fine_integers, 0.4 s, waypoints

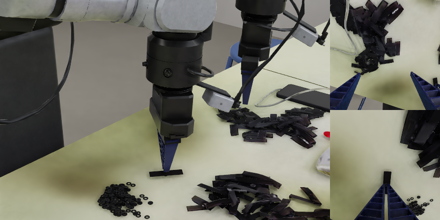R 301 55 19, 1 0 -100, 82 -57 1, 7. L 314 276 94, 0 0 -100, 49 -87 0, 103. Camera 829 -537 525, -60 66 -45, 74 67 0
30120,5512,1886,27846,14515,137,727,31448,27613,9405,-30369,-7989,10,10251

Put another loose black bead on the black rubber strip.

30142,5338,1864,27867,14478,124,565,31426,27627,9391,-30367,-7974,8,10322
